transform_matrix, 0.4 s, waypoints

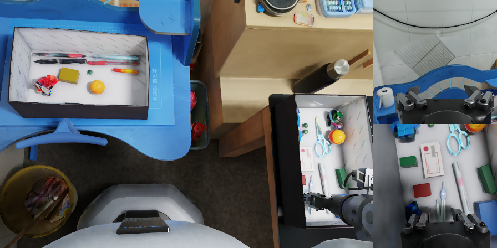R 122 -454 76, 13 -2 -99, -15 -99 0, 42. L 414 325 327, 93 -27 -26, -28 -96 0, 90. Camera 153 0 906, 21 -14 -97, -4 -99 13
right matrix: 0.979 -0.154 0.133 0.122 -0.153 -0.988 -0.019 -0.454 0.135 -0.002 -0.991 0.076; gripper: 0.042
left matrix: 0.252 -0.276 0.927 0.414 -0.077 -0.961 -0.265 0.325 0.965 -0.004 -0.264 0.327; gripper: 0.090

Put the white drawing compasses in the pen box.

right matrix: 0.979 -0.150 0.135 0.123 -0.149 -0.989 -0.020 -0.454 0.136 0.000 -0.991 0.079; gripper: 0.037
